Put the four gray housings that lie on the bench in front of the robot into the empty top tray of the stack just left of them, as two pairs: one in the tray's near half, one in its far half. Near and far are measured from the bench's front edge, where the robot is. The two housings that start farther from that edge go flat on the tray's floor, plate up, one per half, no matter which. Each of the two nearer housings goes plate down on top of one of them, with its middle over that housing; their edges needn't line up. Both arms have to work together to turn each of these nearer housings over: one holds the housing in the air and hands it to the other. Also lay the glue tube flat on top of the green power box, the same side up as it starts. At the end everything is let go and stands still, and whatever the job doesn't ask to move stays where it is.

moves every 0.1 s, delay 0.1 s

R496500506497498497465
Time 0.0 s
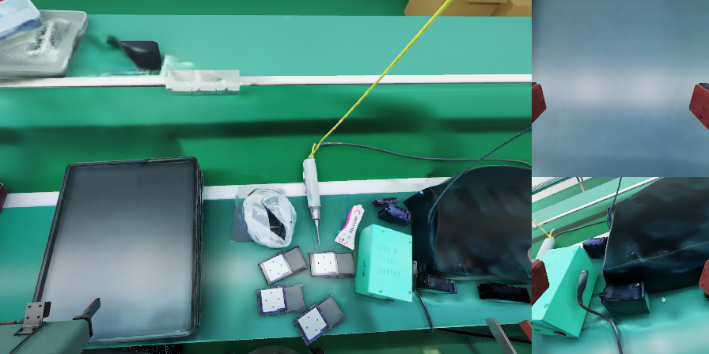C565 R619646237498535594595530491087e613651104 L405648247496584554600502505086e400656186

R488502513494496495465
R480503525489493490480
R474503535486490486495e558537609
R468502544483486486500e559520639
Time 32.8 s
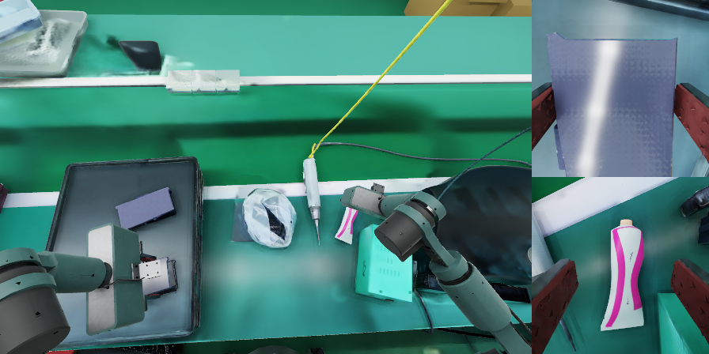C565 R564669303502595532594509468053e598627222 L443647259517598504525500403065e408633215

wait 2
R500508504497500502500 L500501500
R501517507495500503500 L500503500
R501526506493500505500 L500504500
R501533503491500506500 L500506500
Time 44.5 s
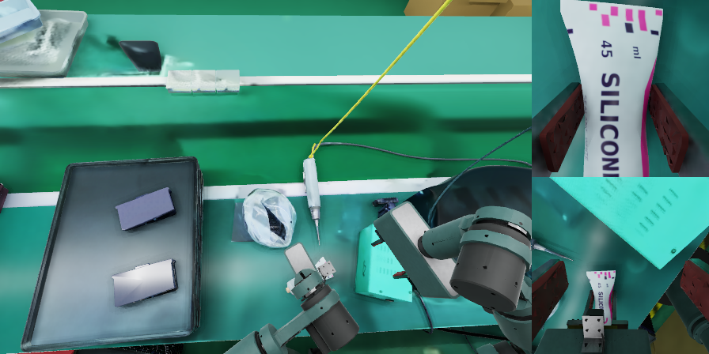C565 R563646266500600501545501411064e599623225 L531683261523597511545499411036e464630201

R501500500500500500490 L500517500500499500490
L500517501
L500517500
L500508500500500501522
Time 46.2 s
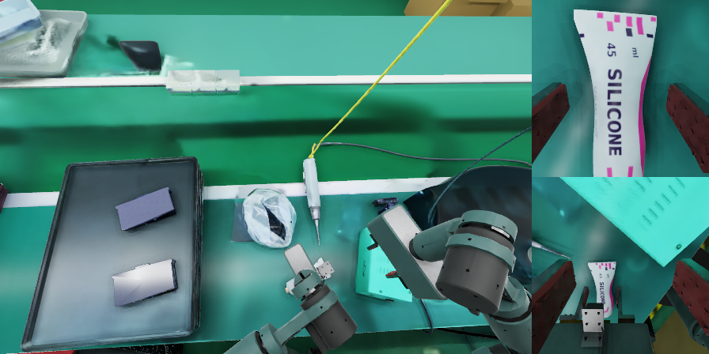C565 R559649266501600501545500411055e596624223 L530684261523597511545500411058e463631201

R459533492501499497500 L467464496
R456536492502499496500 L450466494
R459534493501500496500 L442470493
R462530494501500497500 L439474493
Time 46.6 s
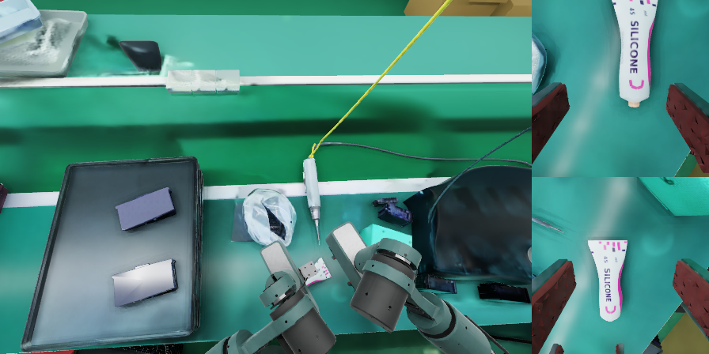C565 R542663262506600503546500411055e584628217 L515668259523597512545500411058e458635202

R473521495 L443476494
R482515496500499499500e482501489 L446476494
R491507499e487501492 L460482496
R497502499 L474488497
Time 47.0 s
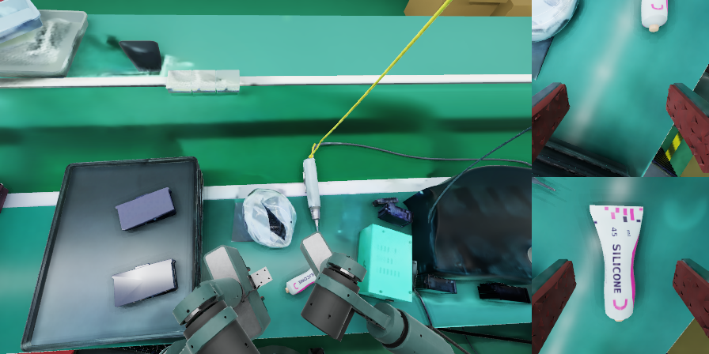C565 R531672260509600504546499411055e576628213 L489657255523597511546499411058e448640203

L487494498
L497498500
hold
hold
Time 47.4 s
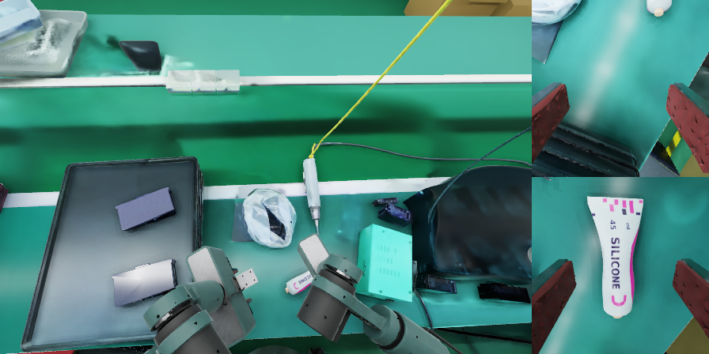C565 R531672260509600504546499411055e575629212 L486655254523597511546499411058e446641203

hold
R495506499
R491512498
R491524498499499502500
R492534498499498504500
R496532498
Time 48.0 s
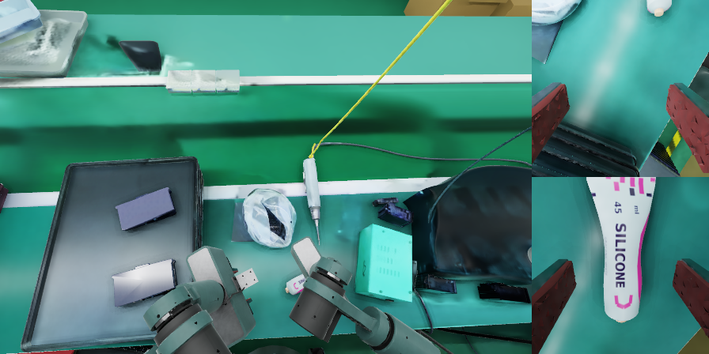C565 R527681260506600504548500412055e574630210 L486655254523597511546499411058e446641203

R500526499
R501519500
R501515500
R500508500500500501467
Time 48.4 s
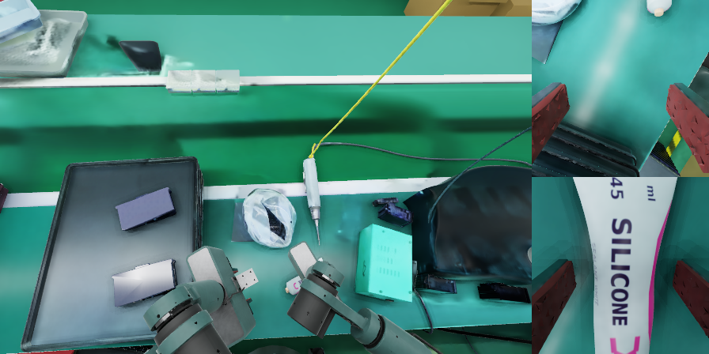C565 R527690260505600503548500412055e575634207 L486655254523597511546499411058e446641203

R500502500499500501467
R500500500500500500481
R500500500500500500487e496501497
R500500500500500500487
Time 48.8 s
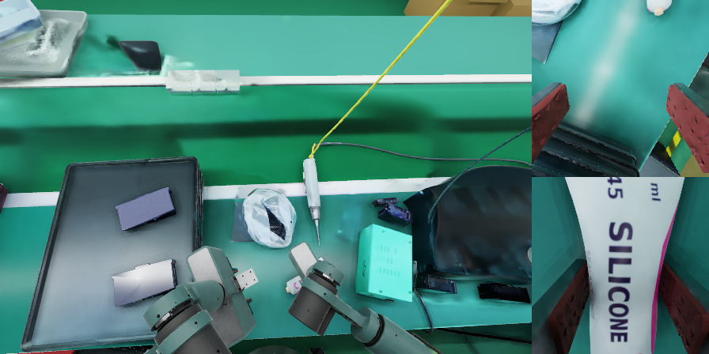C565 R528691260505600503548501412036e576634207 L486655254523597511546499411058e446641203

R499500500500500500487
R500491500
R500482500500499500490
R502465501500491500490
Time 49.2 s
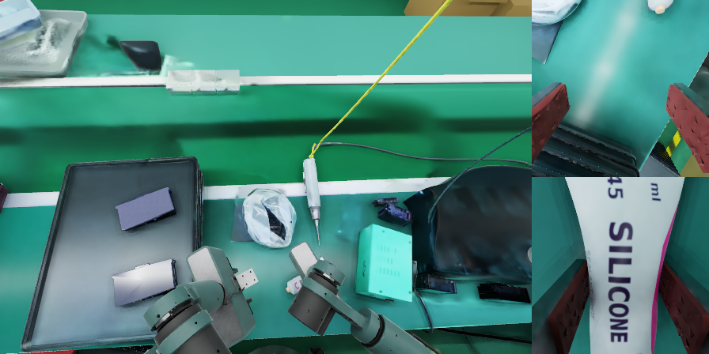C565 R528688260505600503548500412036e576633208 L486655254523597511546499411058e446641203

R505454501500484500490
R516451502500482500490
R526450502500480500490
R541461505500479500490
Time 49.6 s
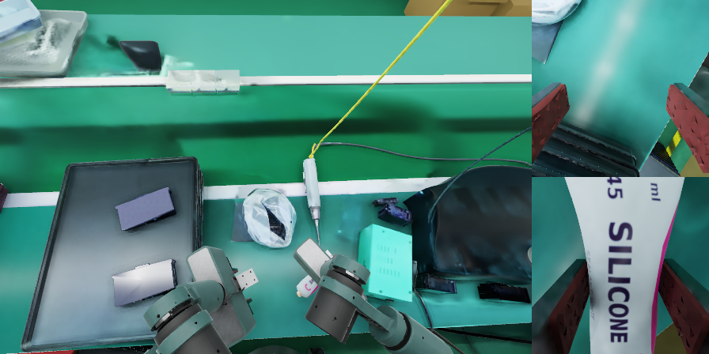C565 R534667260504600504571500430036e580631213 L486655254523597511546499411058e446641203

R551475506501480500490e529508508
R557487505500480500490e534514503
R561496506500479500490
R559498506500481500490
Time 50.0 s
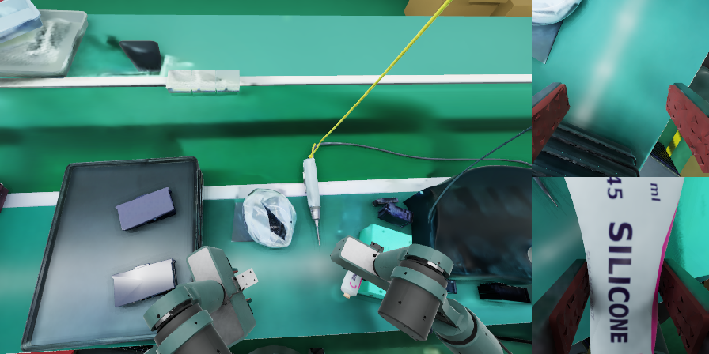C565 R558660263503600506591500458036e594633217 L486655254523597511546499411058e446641203

R554498506500484500490
R538496504500488500490
R526493503500492500490e512502500
R512496502500497501490e502502499
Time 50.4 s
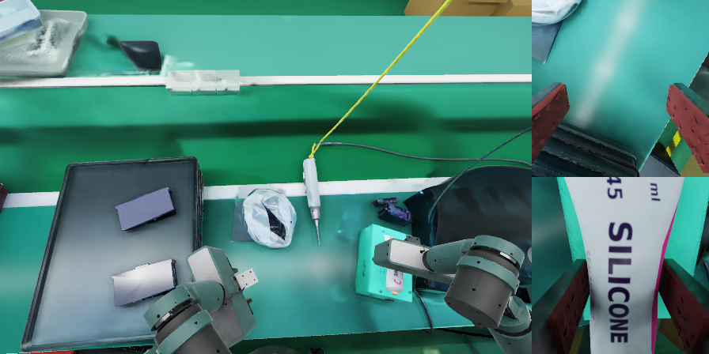C565 R575658264502600505598499478036e607635218 L486655254523597511546499411058e446641203

R503499501
hold
hold
hold
R500509502
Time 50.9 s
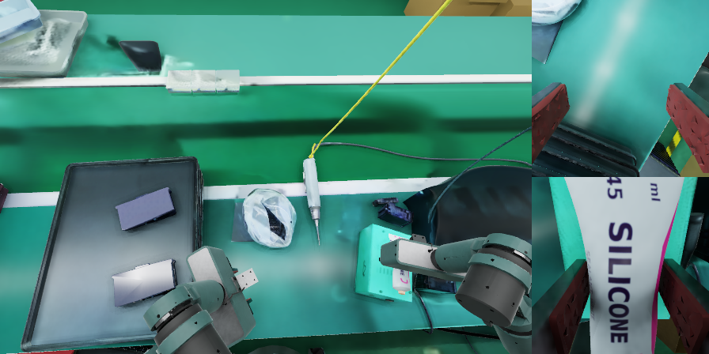C565 R576658265502600505598500478036e608635218 L486655254523597511546499411058e446641203

R500519503
R501520502
R501517500
R500509500499500500523
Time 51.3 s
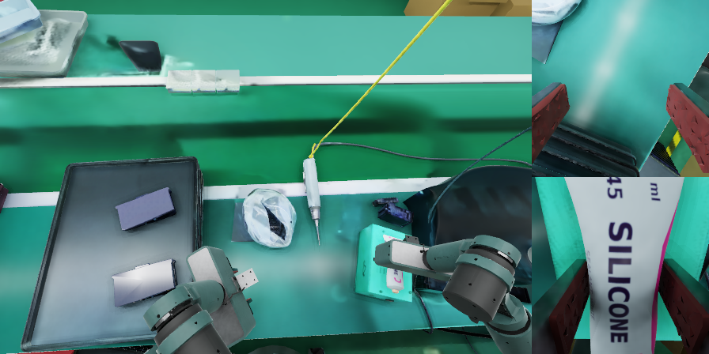C565 R575665265501600506597500477036e608638216 L486655254523597511546499411058e446641204

R500502500499500500523
R500500500500500501512
hold
hold
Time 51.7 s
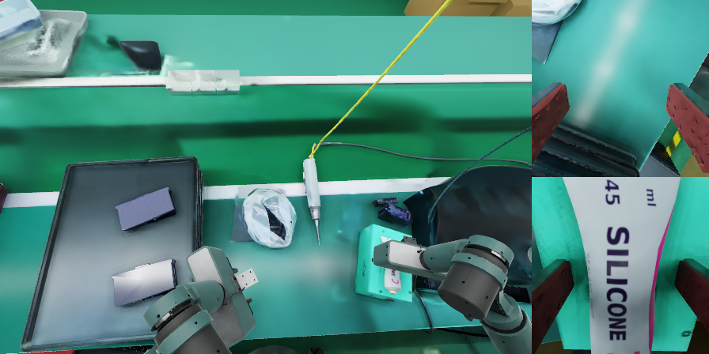C565 R575666265501600505597500477058e609638215 L486655254523597511546499411058e446641204

hold
R500493500
R500485500
R500474500
R500466499
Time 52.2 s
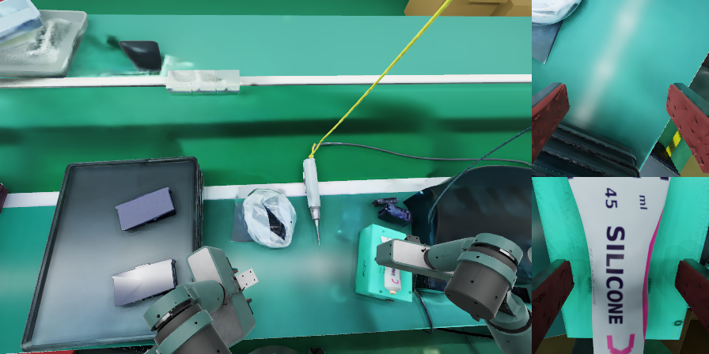C565 R576661265501600505597500478058e608637217 L486655254523597511546499411058e446641204

R500470492501500500528e488491507
R500478485500500500528e489498501
R499486484500500500514
R499491485
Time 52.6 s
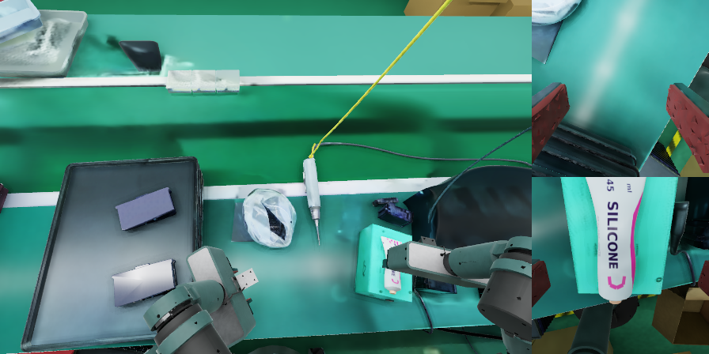C565 R576649260501600506597500477085e604633219 L486655254523597511546499411058e446641204

R500496491
R500500498
hold
hold
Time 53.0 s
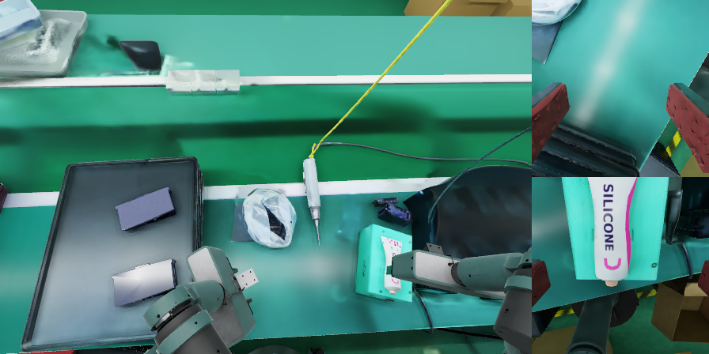C565 R576648258501600506597500478085e603634219 L486655254523597511546499411058e446641204

hold
hold
hold
hold
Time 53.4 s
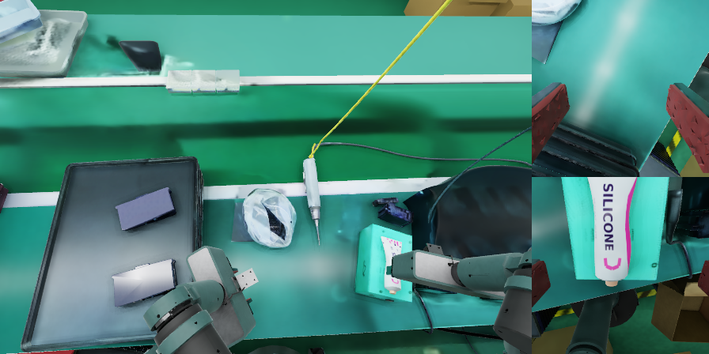C565 R576648258501600506597500478085e603634219 L486655254523597511546499411058e446641204

hold
hold
hold
hold
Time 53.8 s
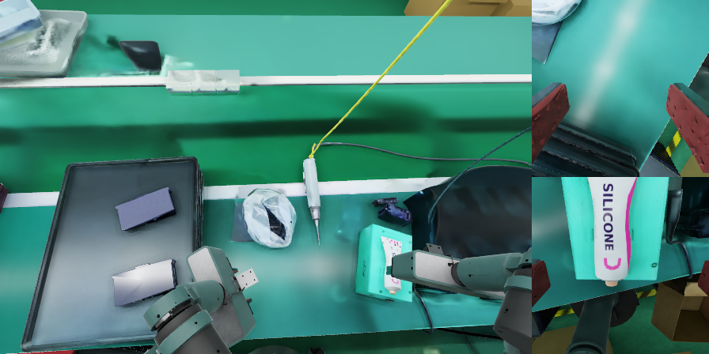C565 R576648258501600506597500478085e603634219 L486655254523597511546499411058e446641204

hold
hold
hold
hold
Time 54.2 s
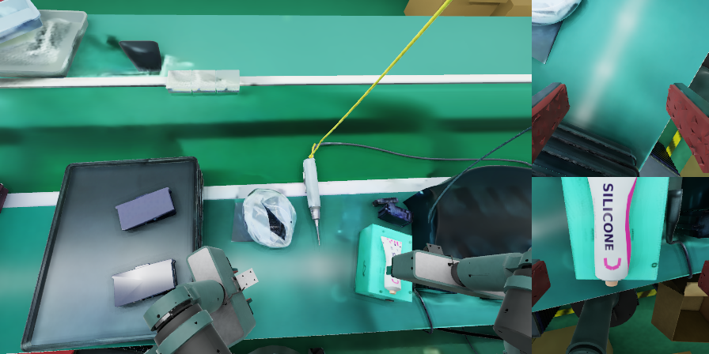C565 R576648258501600506597500478085e603634219 L486655254523597511546499411058e446641204

done
